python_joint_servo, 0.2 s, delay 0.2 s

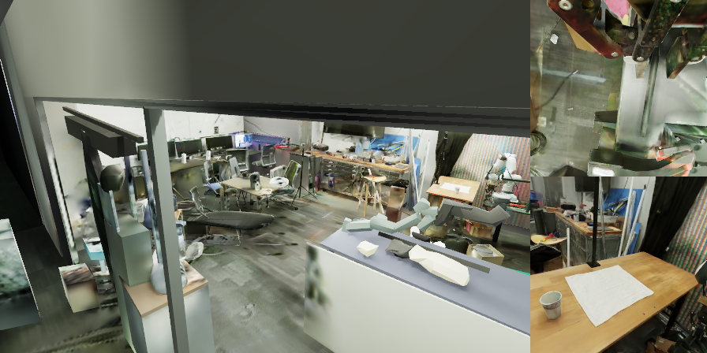R joints -59 17 4 -155 20 143 8, 183 -192 -69, -6 50 -87, -99 -13 0, 22. Camera 66 5241 1471, 65 -70 -29, -73 -68 0
arm.servo_j([-1.021, 0.291, 0.065, -2.701, 0.356, 2.500, 0.143])
arm.gripper.move(0.022)

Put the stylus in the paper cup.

arm.servo_j([-1.020, 0.291, 0.063, -2.700, 0.356, 2.499, 0.143])
arm.gripper.move(0.000)
